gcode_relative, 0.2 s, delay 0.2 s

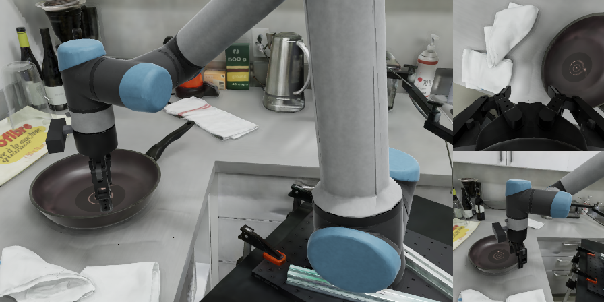R 453 215 139, 0 -1 -100, 79 -61 0, 85. Camera -146 604 613, 53 -69 -49, -79 -61 0

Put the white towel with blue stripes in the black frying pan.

G91 G1 X-19.8 Y11.0 Z-1.2 A0.0 B-0.1 C-2.6 S84.7
